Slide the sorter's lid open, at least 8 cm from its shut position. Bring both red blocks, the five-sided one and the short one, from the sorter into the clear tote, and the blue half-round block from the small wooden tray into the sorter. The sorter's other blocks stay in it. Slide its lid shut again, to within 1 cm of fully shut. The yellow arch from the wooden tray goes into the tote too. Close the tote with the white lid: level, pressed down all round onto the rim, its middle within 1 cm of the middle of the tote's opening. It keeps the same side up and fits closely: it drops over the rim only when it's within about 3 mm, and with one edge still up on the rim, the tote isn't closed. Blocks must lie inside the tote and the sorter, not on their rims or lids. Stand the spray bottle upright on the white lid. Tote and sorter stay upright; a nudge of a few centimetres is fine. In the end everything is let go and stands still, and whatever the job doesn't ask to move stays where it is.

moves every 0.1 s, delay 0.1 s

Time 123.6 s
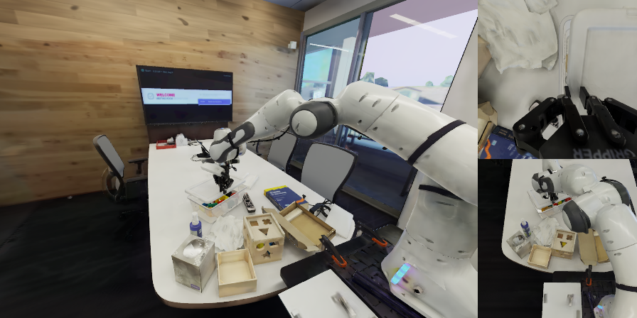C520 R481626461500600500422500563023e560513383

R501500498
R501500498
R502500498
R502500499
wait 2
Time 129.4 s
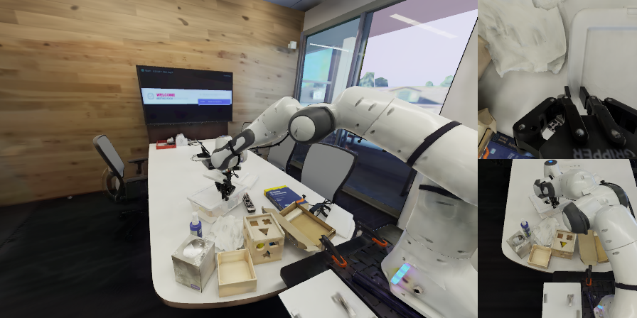C520 R484635458503600497421504562032e560517384

R497500501
R496500501
R496500501
R496500501
R497500501
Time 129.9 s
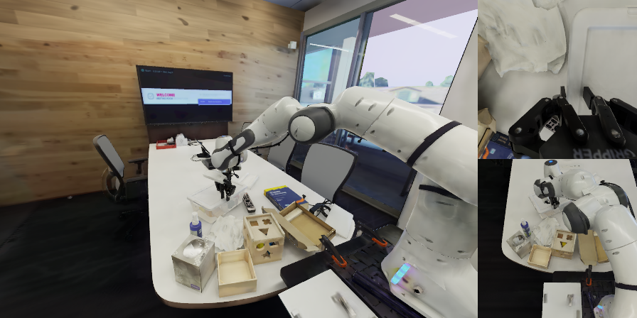C520 R484635458502600497421503562036e560517384

R498500500
hold
hold
R501491498
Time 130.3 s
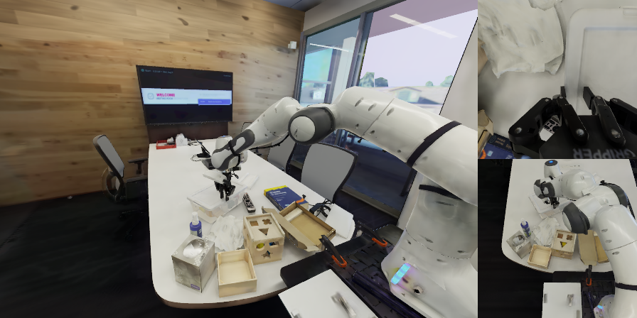C520 R483635459501600498421502562036e560517384

R501483498
R501472497501493499540
R501462497502486499540
R501454494503480499540
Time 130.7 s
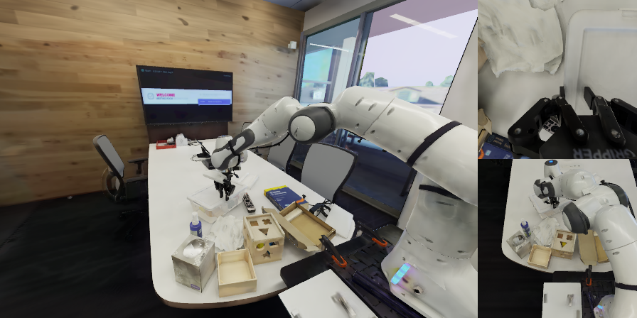C520 R483634459500600499419501559044e560516384

R502451492504477499540
R503453489505475498530
R504456486505474498520
R504460482505473498511
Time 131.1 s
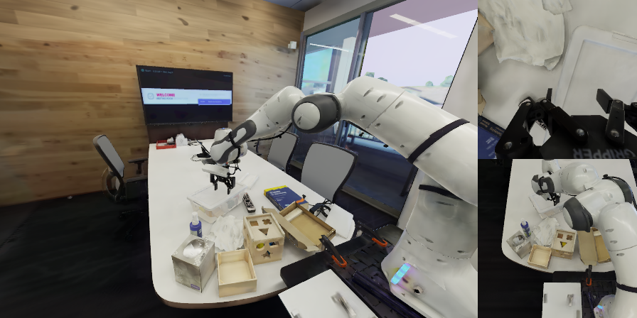C520 R480623457497600502407497537086e561507382

R503463479505473498500
R502467476506473498500
R501470474506473498500
R499473470506473497500
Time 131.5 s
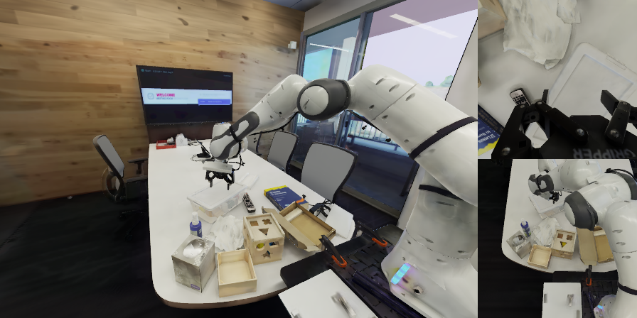C520 R477617452495600504401495514088e563500380

R498476467506473497500
R496479464507473498500
R494482461507473498500
R493484459507473498500
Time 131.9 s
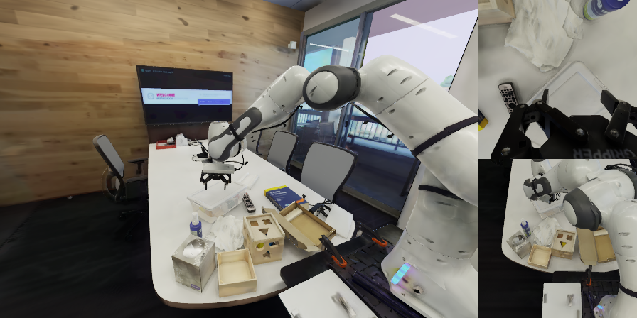C520 R472614442493600507401494486088e563494376

R493485459507473498500
R492486459507474499500
R492486460507474499500
R492486461507474499500
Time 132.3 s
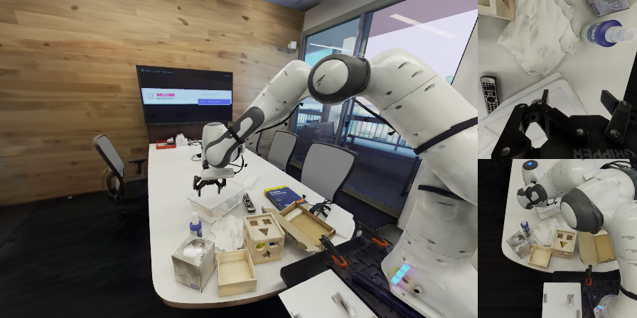C520 R466613427489599509410494457088e563490371

R492486461507473499500
R491486462507473499500
R491487462507473499500
R492487466507476499500
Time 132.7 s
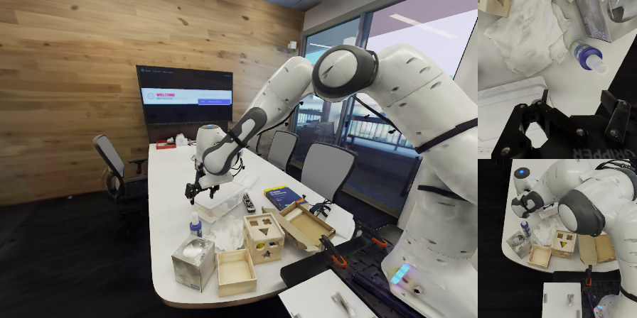C520 R461613415486599510423495437088e562488369

R493487470507478499500
R496487480506483499500
R499487487505487498500
R503488497505492498500
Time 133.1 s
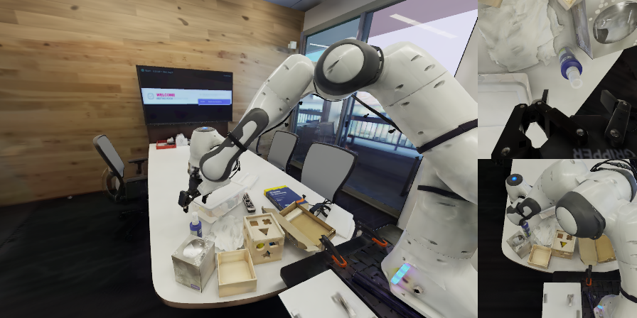C520 R456613404483598509437496422088e561487366

R505488503504495498500
R507488506504497499500
R507488506504498499500
R507488506504499499500
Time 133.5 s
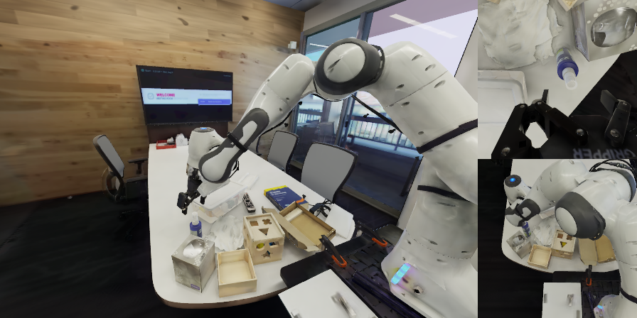C520 R456613402482598509441497419088e561487366

R507488507504499498500
R506489506503500499500
R506492505
R505496503
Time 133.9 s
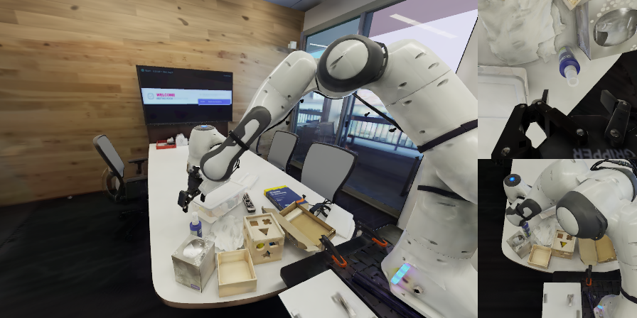C520 R456610403482598512443499418088e562485365

R503500501
R502502500
R500502500
hold
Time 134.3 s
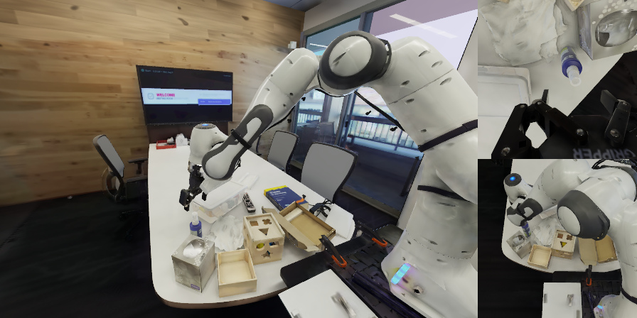C520 R458609404483598512442500419088e563484365

hold
hold
hold
R498500500
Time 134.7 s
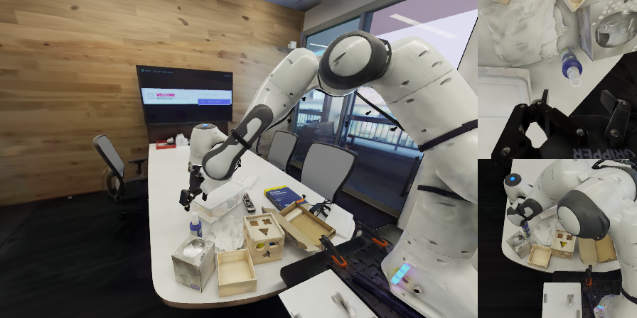C520 R458609404483598512442500419088e563484365

R497500500
R497500500
R496515499500505500500
R495531497500510500500
R494535497500510500500
R491542497500510500500
R489541499501510501500
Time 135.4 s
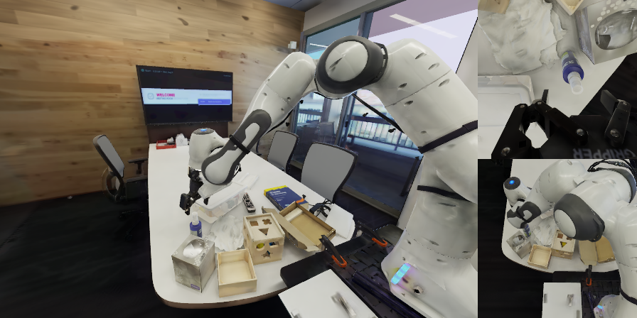C520 R459615402487598513435501424088e560487364

R488538501501509502500
R488528502501506503500
R488524502501503504500
R489521503501501504500
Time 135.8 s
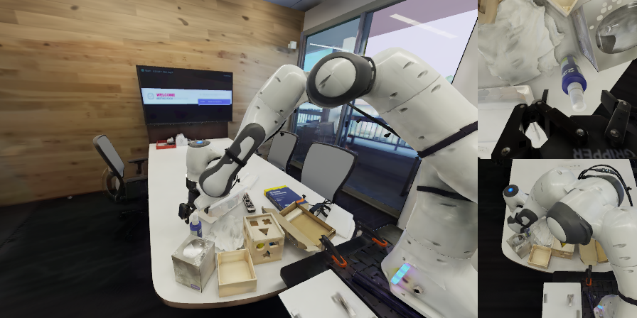C520 R458625401489598514428502430088e556493363

R490520503501500504500
R491516503501500504500
R491515502501500503500
R491514502501500503500
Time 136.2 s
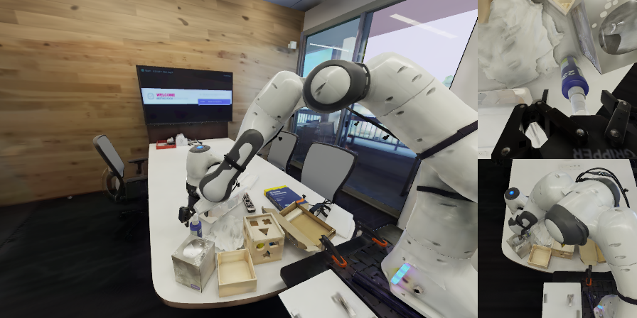C520 R458628402489598514428502431088e555495363

R491515502501500503500
R491516501501499503500
R492516502501499503500
R492514502501499504500
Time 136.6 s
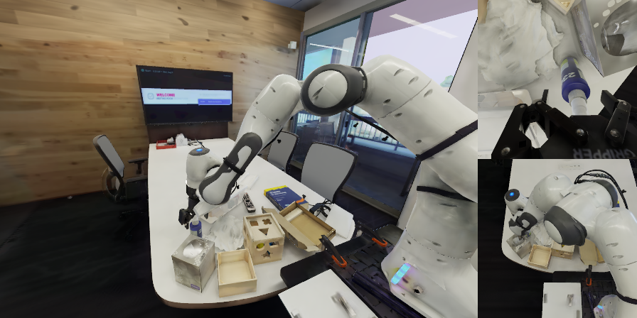C520 R458631402489598514428502431088e554497363

R492511502501499504500
R492508502501499504500
R492506502501499503500
R492505502501499503500
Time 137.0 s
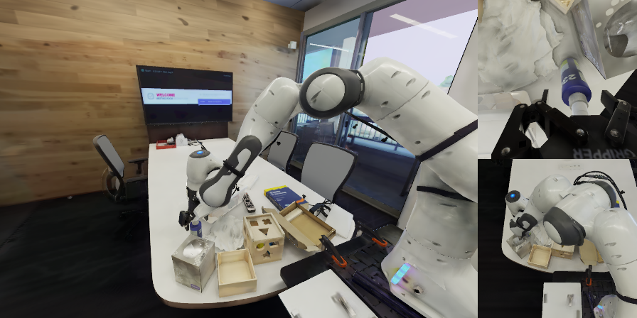C520 R458633402489598514428502431088e553499364

R493506502501499503460
R494506501501500503460
R496505501501500502460
R498503500500500501461
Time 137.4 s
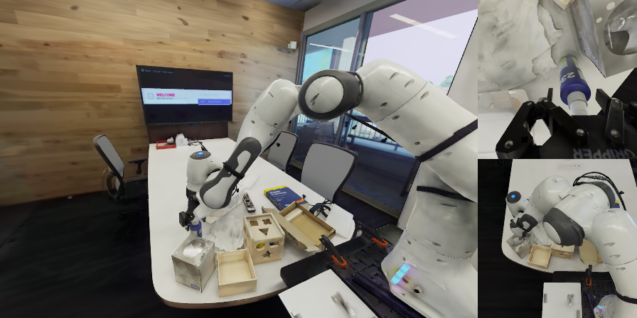C520 R456633402486598515428501430070e553500364

R499501500500500500471
R500502499500500500481
R501502499500500500486
R501502499500500500486
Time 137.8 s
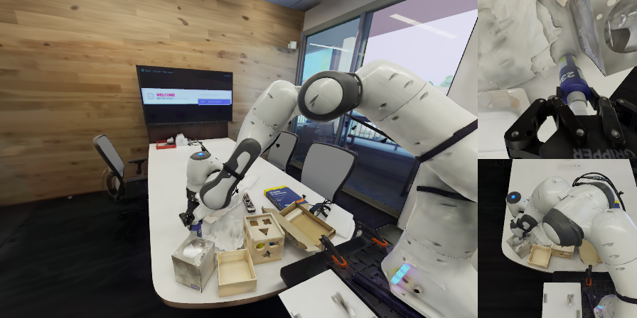C520 R455633403486598516428500430049e553499363

R501502499500500500486
R501502499
R501502499
R501502499
R501502499
R501502499
R501502499
R501502499
R501502499
R501502499
R501502499
R501502499
R501502499
R501502499
R501502499
R501502499
R501502499
R501502499
R501484499
R501467499
R502444500
R503421502
R506427501
R514421508498500497490
R520420515497500497490
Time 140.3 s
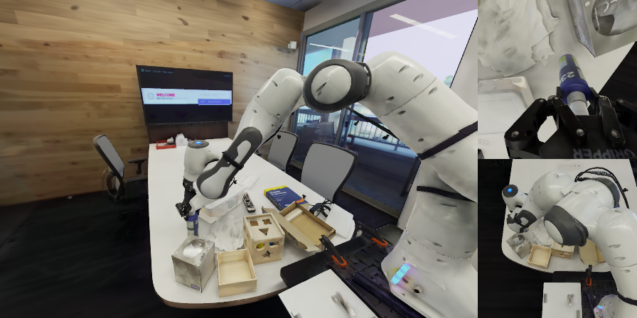C520 R452621405483597517428500431049e555494363

R525424531497499497490
R528428544497499497490
R529444547496499497490
R526459544496499498490
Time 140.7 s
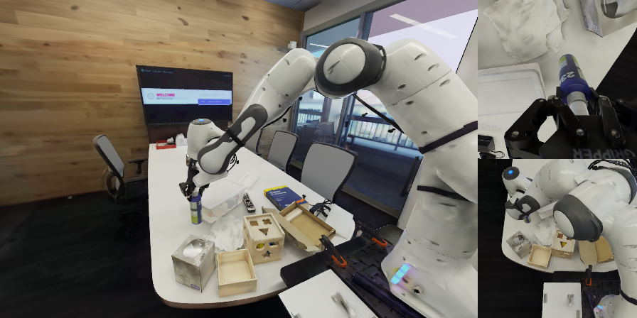C520 R457602418485597519427502432049e562486365

R521470539496498498490
R514477524496498498490
R511480524496497499490
R508482527496497499490
